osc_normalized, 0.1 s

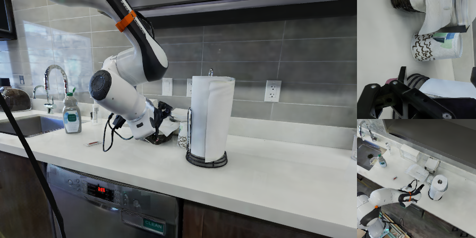R 558 -78 120, 86 6 -51, 51 -18 84, 88. Camera 12 -460 312, 84 50 -22, 52 -85 3

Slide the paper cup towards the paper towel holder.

[0.000, -0.002, 0.001, 0.000, 0.000, 0.000, -1.00]
